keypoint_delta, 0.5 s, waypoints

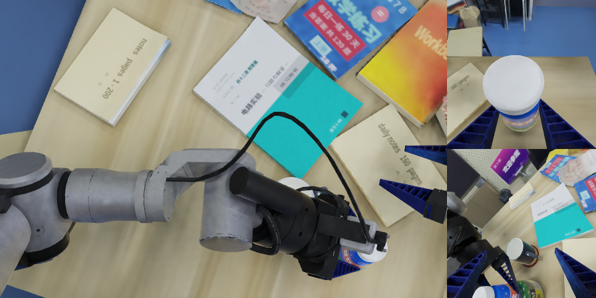R 254 779 153, -83 41 39, 56 58 59, 103. L 213 876 36, 76 61 -22, -27 0 -96, 55. Camera 1010, 0 98 22, 100 0 0

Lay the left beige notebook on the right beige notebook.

R500500500498497498503502503 L499502501492500475507500523
